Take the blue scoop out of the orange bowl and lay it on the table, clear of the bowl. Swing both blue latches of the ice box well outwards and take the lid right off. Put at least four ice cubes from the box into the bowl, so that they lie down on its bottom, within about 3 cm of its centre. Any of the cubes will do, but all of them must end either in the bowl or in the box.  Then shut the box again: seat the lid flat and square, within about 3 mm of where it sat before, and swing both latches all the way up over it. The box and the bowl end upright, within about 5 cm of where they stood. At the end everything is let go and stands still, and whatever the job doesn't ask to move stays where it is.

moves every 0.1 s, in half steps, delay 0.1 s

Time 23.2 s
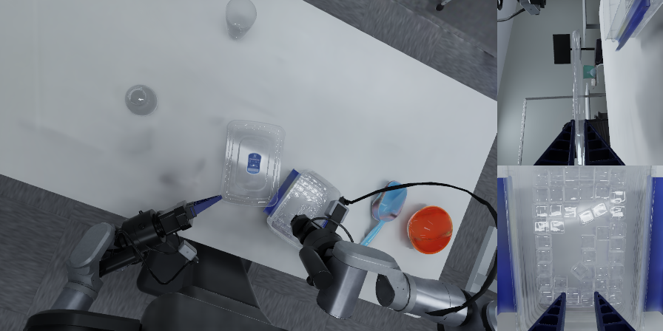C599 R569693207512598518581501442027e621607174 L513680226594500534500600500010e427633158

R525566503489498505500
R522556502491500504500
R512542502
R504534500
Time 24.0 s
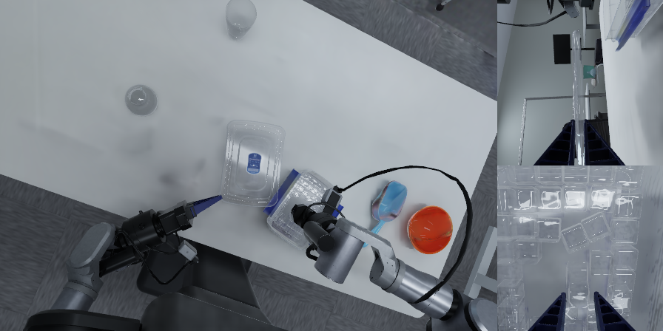C599 R574711208508599512582500443023e619612171 L513680226594500534500600500010e427633158

R497502499500500500483
R497502499500500500483
R497502497498500501483
hold
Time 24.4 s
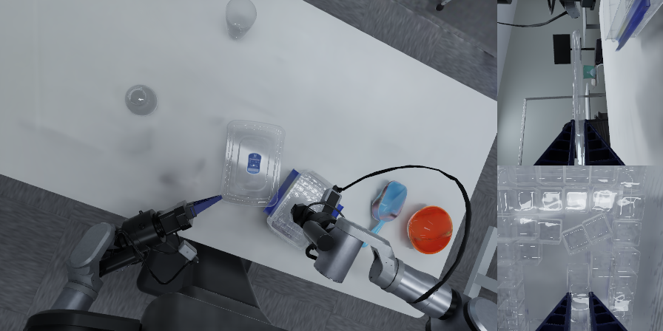C599 R574711208508599512583500444018e619612171 L513680226594500534500600500010e427633158

hold
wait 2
R497476497
R496452495
R500418500
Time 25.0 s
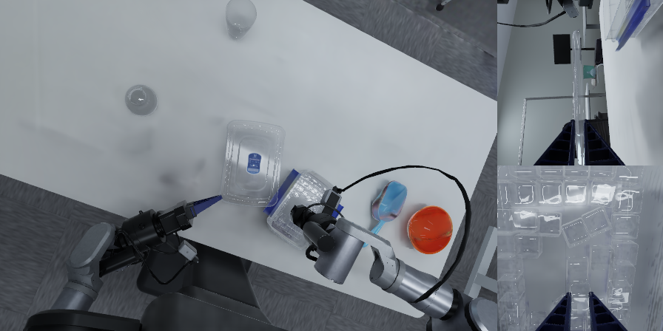C599 R574708207508599511583499444018e620611171 L513680226594500534500600500010e427633158

R497398497
R523410499
R549434499504500500490e533446454
R601470493506502498490e537442417
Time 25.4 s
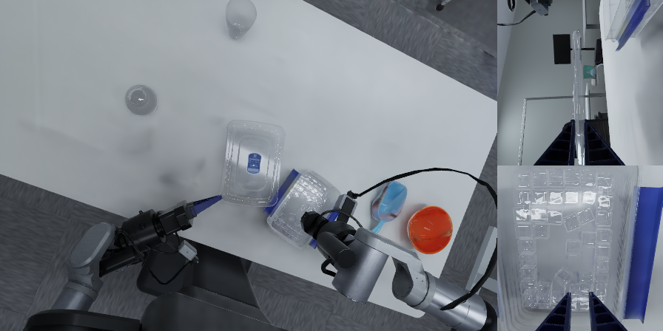C599 R577691206508599511583500444018e625600168 L513680226594500534500600500010e427633158

R632496489506502498490
R655508483504506494490
R652508487505506496490
R654508486505504496490
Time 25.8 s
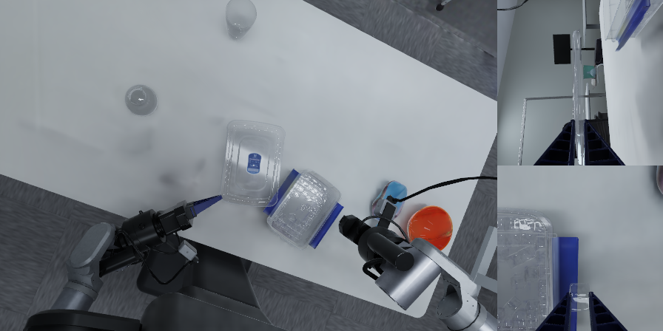C599 R603690204509598515583501444018e630588151 L513680226594500534500600500010e427633158

R657508487504506494490
R656508485504506494490
R657508483504506494490
R659508482504506494490e499504481
